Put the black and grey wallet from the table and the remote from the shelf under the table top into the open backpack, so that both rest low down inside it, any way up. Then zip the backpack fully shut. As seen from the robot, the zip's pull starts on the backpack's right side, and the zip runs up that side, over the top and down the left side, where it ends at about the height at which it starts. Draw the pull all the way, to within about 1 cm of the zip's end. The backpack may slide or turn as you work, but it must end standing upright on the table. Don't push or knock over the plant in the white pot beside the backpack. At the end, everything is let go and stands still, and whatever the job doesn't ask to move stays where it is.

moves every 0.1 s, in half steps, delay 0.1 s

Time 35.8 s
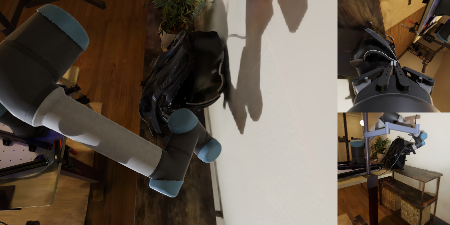C564 R496673339451550571431428503001

R500494500
R500494500
hold
hold
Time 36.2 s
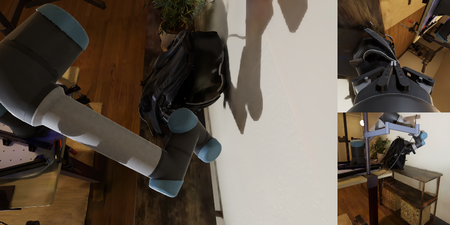C564 R496673339451550571431428503001

hold
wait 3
R505504486500500500527
R509508473500500500527
R513512465500500500526
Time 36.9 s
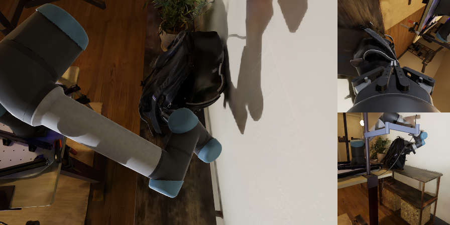C564 R496673338451550571431428503008

R511512466500500500513
R507510477
R503506488
R500506497
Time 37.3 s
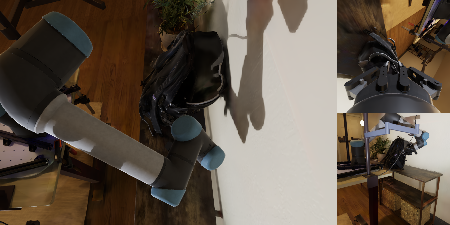C564 R498674334451550571430428503028

R500506497
R500504497
hold
hold
